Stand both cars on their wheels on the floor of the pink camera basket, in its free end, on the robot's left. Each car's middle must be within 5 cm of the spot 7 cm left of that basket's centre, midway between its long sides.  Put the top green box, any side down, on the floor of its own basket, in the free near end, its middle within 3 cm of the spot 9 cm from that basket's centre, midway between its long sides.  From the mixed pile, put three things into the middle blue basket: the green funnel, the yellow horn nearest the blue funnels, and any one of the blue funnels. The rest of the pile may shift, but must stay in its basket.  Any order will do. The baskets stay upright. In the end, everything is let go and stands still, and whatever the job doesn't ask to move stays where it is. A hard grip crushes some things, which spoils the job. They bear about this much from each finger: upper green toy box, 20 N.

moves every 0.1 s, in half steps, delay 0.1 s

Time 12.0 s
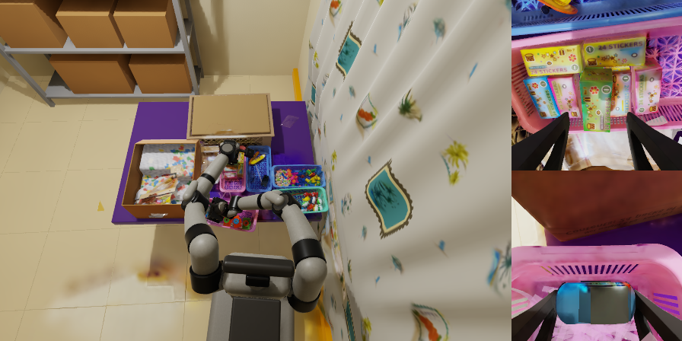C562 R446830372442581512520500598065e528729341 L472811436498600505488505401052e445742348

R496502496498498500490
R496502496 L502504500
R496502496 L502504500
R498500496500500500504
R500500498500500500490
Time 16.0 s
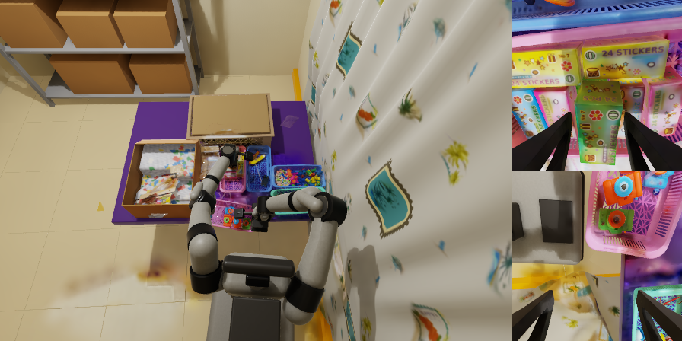C562 R505797349491600500502500600075e549678320 L471821437498600505491505401046e452744349

L500500500500500500495
L500500500500500500495
L498500500500500500495
L500500500500500500495
L500500500500500500495
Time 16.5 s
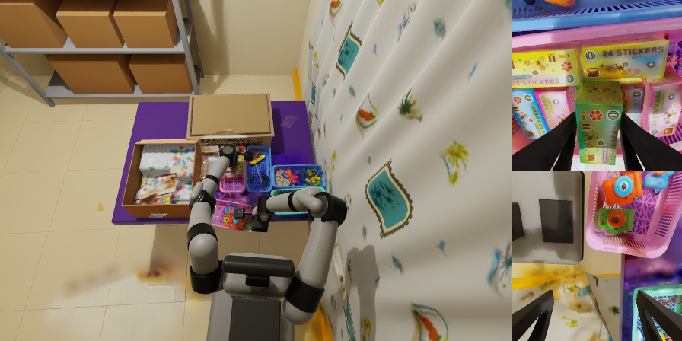C562 R505797349491600500502500600075e549678320 L471821437498600505490505401036e452744349

L498500500500500500495
L498500500500500500495
L500500500500500500495
L500500500500500500495
hold
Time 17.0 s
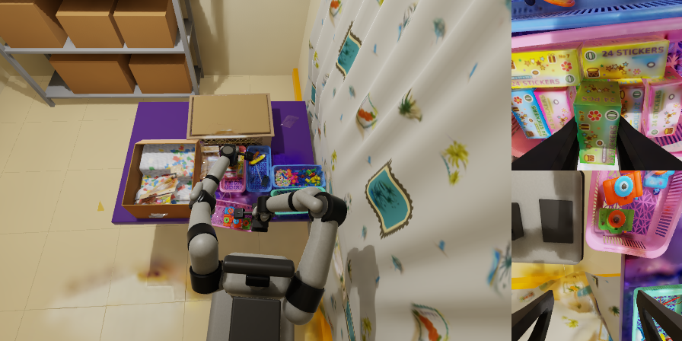C562 R505797349491600500502500600075e549678320 L471821437498600505490505401027e451744349

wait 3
L500492500
L500482500
L499468486500498500500
L500458476500496500500
L500468446498494500500
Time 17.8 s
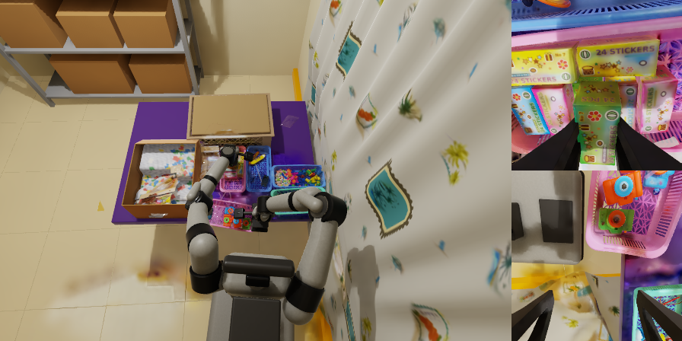C562 R505797349491600500502500600075e549678320 L472818434498600505490505401026e445744347

L496484422496490500500
L499502400494488500500
L496514394494486500500
L498524416494490500500
L498530440496494500500
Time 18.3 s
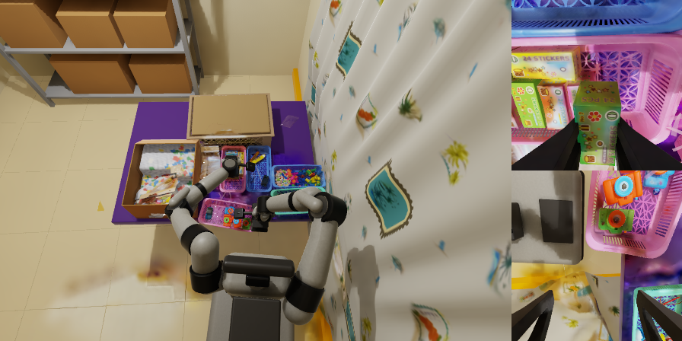C562 R505797349491600500502500600075e549678320 L474817413498600502498502400026e431744341

L498540470
L497548484
L506544494
L506538496
L506524500
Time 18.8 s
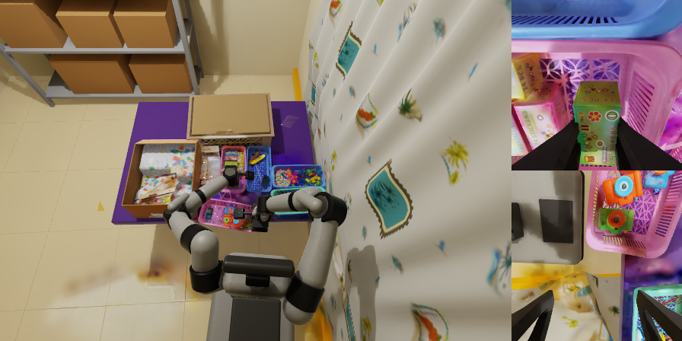C562 R505797349491600500502500600075e549678320 L473828409498600501501501400026e429748338

L504514502
L504506502
hold
L504498500
hold
